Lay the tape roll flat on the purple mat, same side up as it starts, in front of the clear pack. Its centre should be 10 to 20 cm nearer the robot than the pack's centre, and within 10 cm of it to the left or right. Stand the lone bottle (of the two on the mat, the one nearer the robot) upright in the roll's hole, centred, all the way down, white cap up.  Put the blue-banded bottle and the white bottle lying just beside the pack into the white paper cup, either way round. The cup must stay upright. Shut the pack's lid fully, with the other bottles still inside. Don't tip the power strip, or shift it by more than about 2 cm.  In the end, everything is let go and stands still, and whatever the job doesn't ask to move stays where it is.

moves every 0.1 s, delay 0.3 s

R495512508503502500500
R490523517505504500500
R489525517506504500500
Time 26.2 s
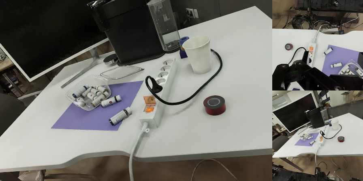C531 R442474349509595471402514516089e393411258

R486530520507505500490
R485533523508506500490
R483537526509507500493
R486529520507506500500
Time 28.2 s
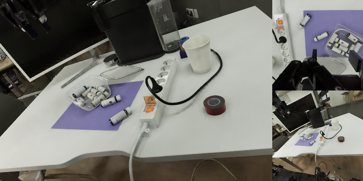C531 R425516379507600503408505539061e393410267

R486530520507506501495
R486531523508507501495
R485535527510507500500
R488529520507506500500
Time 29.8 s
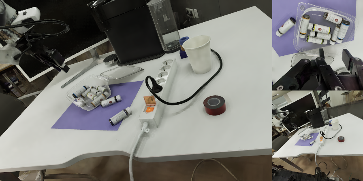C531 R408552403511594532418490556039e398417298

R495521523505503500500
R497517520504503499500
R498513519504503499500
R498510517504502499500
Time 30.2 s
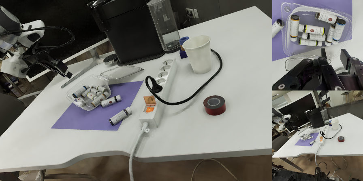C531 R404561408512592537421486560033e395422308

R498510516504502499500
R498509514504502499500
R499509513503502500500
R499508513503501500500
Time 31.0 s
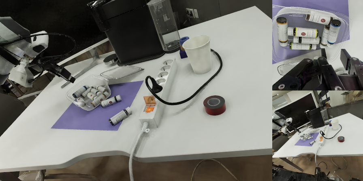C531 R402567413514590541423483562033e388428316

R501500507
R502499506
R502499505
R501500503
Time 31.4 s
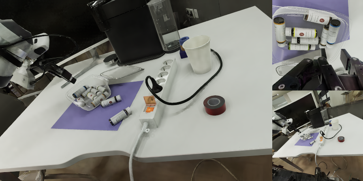C531 R402568414514590542423483562033e385429317

hold
hold
hold
hold
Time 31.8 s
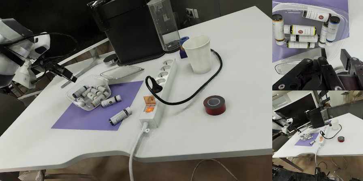C531 R403568416515589543424483562033e385430318

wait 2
R498513501500502500500
R496526502500504500500
R496526502500504500500
R495531504500504500500
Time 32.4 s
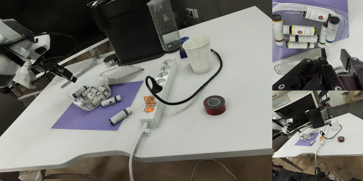C531 R402568416515589543424483562033e384430319

R496530506500503500500
R498525506500503500500
R499522506
R500518506
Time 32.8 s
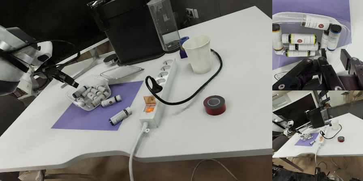C531 R401575415516589542425483564033e380435322

R500515506
R501511505
R501509504
R501509504
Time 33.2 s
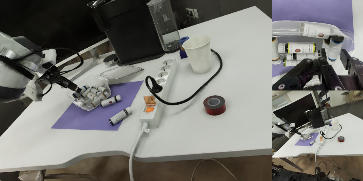C531 R400582416516590541426484565033e377440326

R500508503
R500510502
R500513501
R500513501
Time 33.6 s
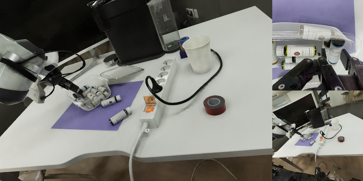C531 R400584417516589542426483565033e376442328

R500513500
R500510500
R500507501
R501503501
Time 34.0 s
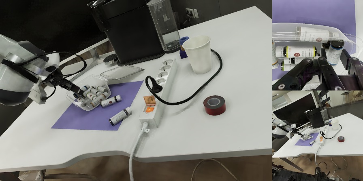C531 R400585417516589542426483565033e375443328

R501502501
hold
hold
hold
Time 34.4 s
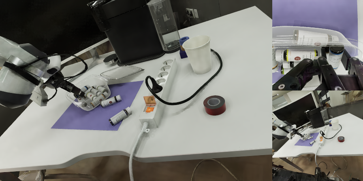C531 R400587417517589542426483566033e374445329

hold
hold
hold
R499500500500499500466
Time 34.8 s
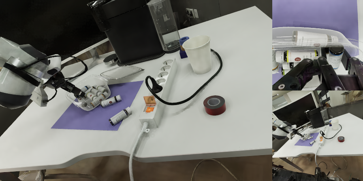C531 R400587417517589542428483567033e374445330

R499500500500499500466
R500500499500500500470
R501502497499500500477
R501502497499500500478
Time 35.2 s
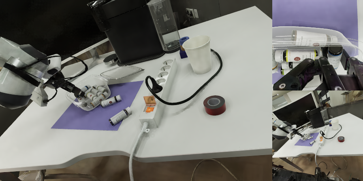C531 R400587417517589542427483566026e374445330

R501501497499500500478
R501501497
R501501497
R501501497
R501501497
R504485495
R507469494499501501490
R520450491499506504490
R531433490498511508490
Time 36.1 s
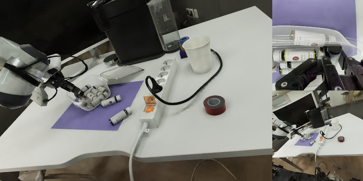C531 R400587418516589542426482565022e375445329

R540425490498515512490
R519450493500505505490
R522452492501506505490
R509470489500505503490
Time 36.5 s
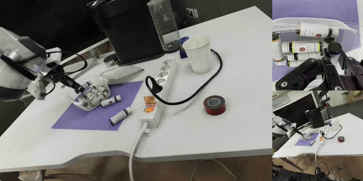C531 R405580417516591539432481571022e383439326

R514466489498510508490
R515469492499509506490
R532460491499513509490
R544455489498516511490
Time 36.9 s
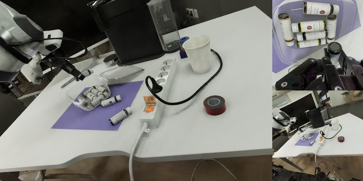C531 R412569416513592538439477576022e398429318

R549458487498517512490
R550462487498516511490
R544470487498515510490
R540478489497515510490
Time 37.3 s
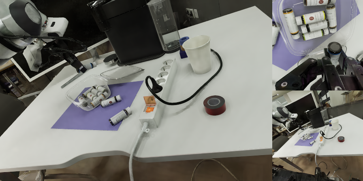C531 R423559415507594534455472585022e408424310

R540482493497515510490
R539485496498514510490
R543487497498514510490
R545489498498515511490
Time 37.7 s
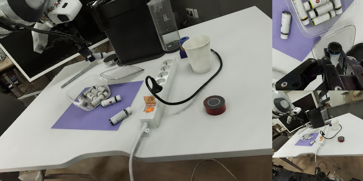C531 R435553411502595531470471591022e414422303

R543492499498515511490
R545494501498515511490
R545497502498515512490
R543498503498514511490
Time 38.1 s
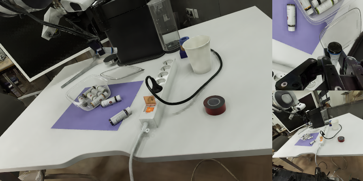C531 R450550408496596529489471595022e418422301

R546498503498515512490
R549498503498516512490
R546498503498515511490
R548498503498516512490
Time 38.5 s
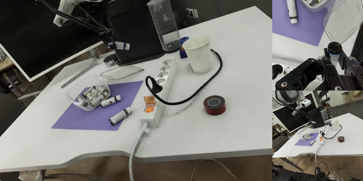C531 R462549406490596528505473596022e424424300

R549499502498517512490
R546499503498517512490
R548499503497518512490
R549499503497519512490
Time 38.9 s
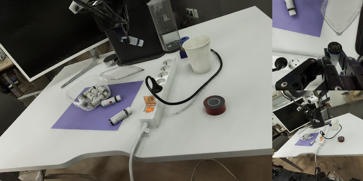C531 R474548405484595528518475595022e429426301

R547498503496518512490
R549499503496518512490
R550499503496518512490
R549499503496518512490
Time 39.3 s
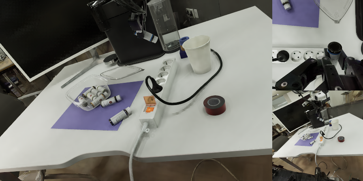C531 R488547403477593529536480591022e437432301

R550499503496518512490
R548500504497517511490
R543500505497516510490
R537501505497514509490
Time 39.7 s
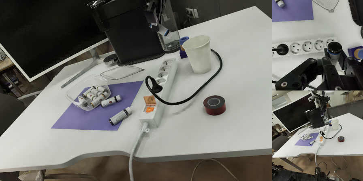C531 R500546402472591530549486586022e443437302

R526501506497511507490
R522501506496509505490
R519500506496508505490
R517500505496508504490
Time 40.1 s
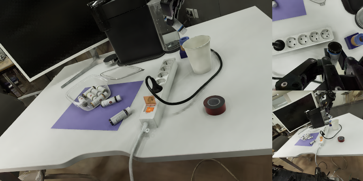C531 R511546401468589533560492580022e449444303

R517500504496508504490
R515500503497507504490
R515500503497507504490
R514500503497507503490
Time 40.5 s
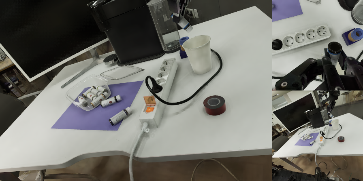C531 R516546401466588534564495577022e453448304

R514501503496507503490
R510501503496506502490
R507501504497505502490
R504501504497504501490
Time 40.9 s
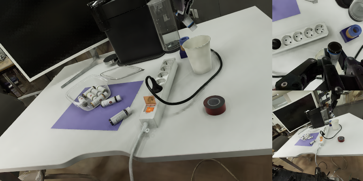C531 R519546401465587535566497575022e454451304

R503501504497504501490
R502500503497504501490
R502500503497504501490
R502501503497503501490
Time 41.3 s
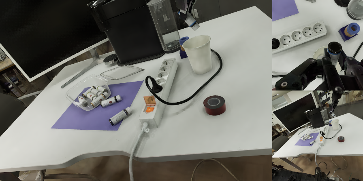C531 R521546401465587535567497574022e455453305

R501501503497502501490
R501502503
R501501502
hold
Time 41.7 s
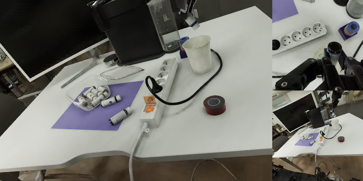C531 R521546401465587535569499572022e455453305

hold
R500499498
R500499498
hold
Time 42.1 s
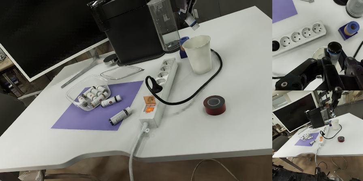C531 R521546402465587534570501571022e455455306

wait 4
R501512499
R503525500
R503538501
R504547502
R505549504502499498490
R506545505502499497490
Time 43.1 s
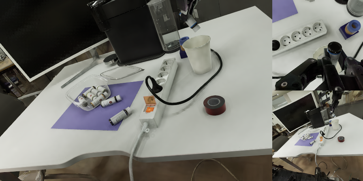C531 R521550401464587533570503571022e456457307

R506535506502499497490
R506528507502499497490
R506522508503499497490
R506520508503498496490
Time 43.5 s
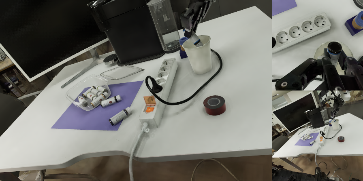C531 R521563400463587532571504571022e458462308

R505516507503498496490
R505515507502499497490
R504513507502499497490
R505513507502499497490
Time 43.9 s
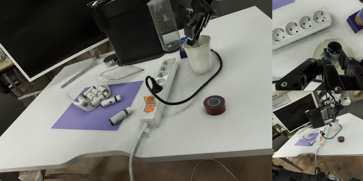C531 R521569400463587533570503571022e459465309

R505514507502499497490
R505515507502499497490
R505513507502499497490
R505510507502499497490
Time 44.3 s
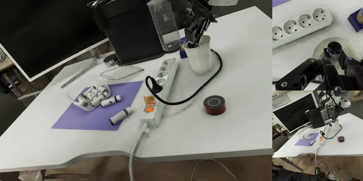C531 R521571400463587532570504571022e459467309

R505507507502499496490
R505505506502499496490
R504504506502499497490
R504504505502498497490
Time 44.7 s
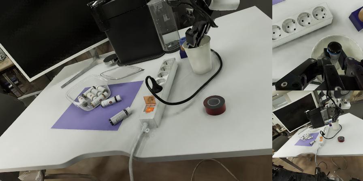C531 R521573400463587532570504571022e460468309

R503504504502499497490
R502503503
R501502502
hold
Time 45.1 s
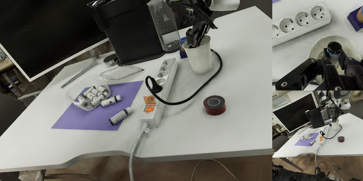C531 R522574401464587533570502571022e460469310

hold
hold
hold
hold
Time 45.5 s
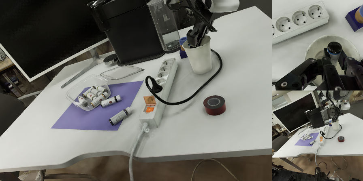C531 R522575402465587534570500572022e460469310

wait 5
R499499499500500501514
R499499499500500501509
R499499499500500501509
hold
hold
hold
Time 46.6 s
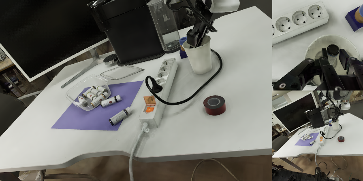C531 R523575402465587534570500572030e460469310

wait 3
R498499499
hold
R501482498
R503465497
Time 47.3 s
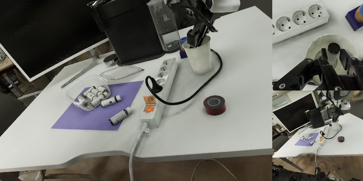C531 R523575402465587534570500571031e460469310

R493450496500499500500
R483442496500498501500
R466458496500497501491
R453477497500497502491
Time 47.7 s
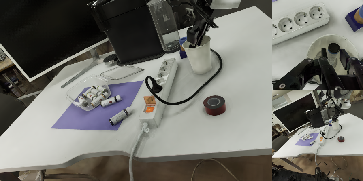C531 R523571402465587534569500572031e459467309

R445496496500496502494
R457505495
R459508496501497500493
R459507497502497499493
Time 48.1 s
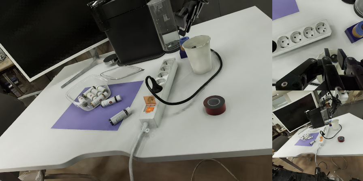C531 R513558402460585534567501575022e455456307

R455505498502497499500
R464503498501498498500
R463502498501498498494
R461502498502497498494
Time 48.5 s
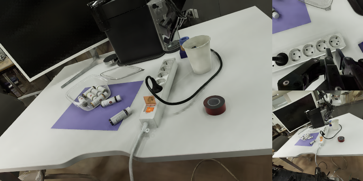C531 R500561402456583534564502577015e452450307

R456504499502497498500
R465504498501497498500
R465506499501497498494
R464507500502497498494
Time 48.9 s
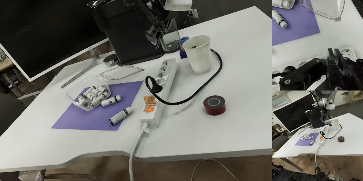C531 R490561403454582533561503579009e449446306

R459509502502497498500
R468507501502498497500
R471514505501499497500
R473520508501499497500
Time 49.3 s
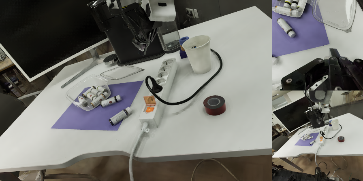C531 R478563403451581532558503581002e446443306

R472526511501499497490
R479523510501499497498
R484530514501500497498
R489536518501501497500
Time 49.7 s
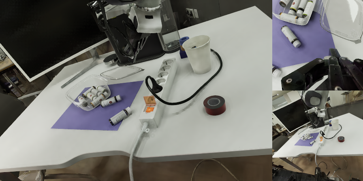C531 R467567405449580532556502583002e444442308

R491541520502501498500
R495534518
R499532518
R503528517502501497500
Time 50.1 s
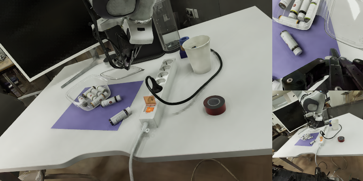C531 R460574407449580531555502583000e443444311

R505526517502501497500
R505521516502501497500
R505520515
R506519514
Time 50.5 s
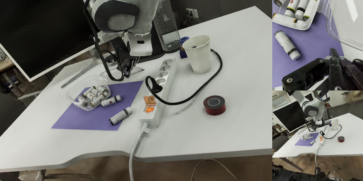C531 R456583409449580531555502583000e445449314

R507518513
R507518512
R507517512
R506517512
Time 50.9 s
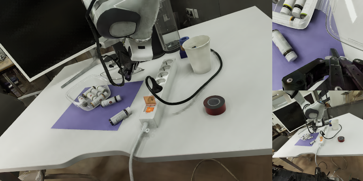C531 R456586410449580531555502583000e445451316

R506517512
R506514511
R507511511
R508509510
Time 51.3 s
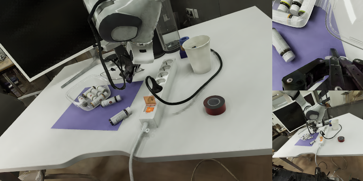C531 R456589410449580532555502583000e446454317

R508507510
R508507509
R507508509
R506507507
